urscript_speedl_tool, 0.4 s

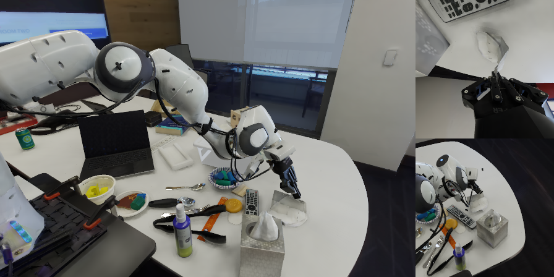R 298 539 596, 47 85 -25, 44 2 90, 8. Camera 646, -1 46 89, 100 2 0

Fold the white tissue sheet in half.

speedl(in_tool([-0.003, 0.023, -0.003, 0.00, 0.00, 0.00]), a=5)
rq_move(254)
